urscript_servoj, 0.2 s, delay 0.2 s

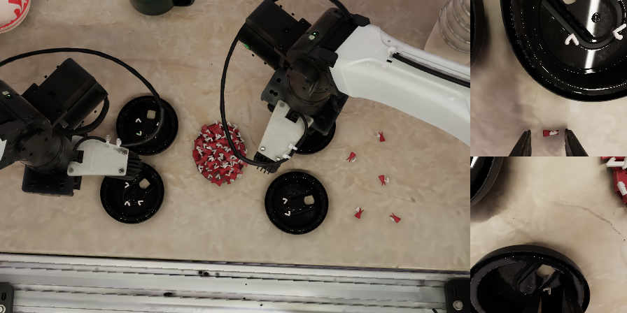R joints 48 122 90 -56 0 -101, 273 -99 23, 2 2 -100, 51 86 2, 20. L joints -41 92 50 -46 0 54, 195 228 20, 2 -1 -100, -100 9 -2, 32. Camera 1 6 860, 24 -2 -97, -1 -100 1
servoj([0.8319, 2.1223, 1.5677, -0.9850, 0.0046, -1.7668]) # right
rq_move(200) # right
servoj([-0.7231, 1.6124, 0.8734, -0.8031, -0.0075, 0.9355]) # left
rq_move(169) # left

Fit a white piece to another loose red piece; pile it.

servoj([0.8295, 2.1226, 1.5544, -0.9835, 0.0023, -1.7678]) # right
servoj([-0.7231, 1.6124, 0.8734, -0.8031, -0.0086, 0.9355]) # left
rq_move(168) # left
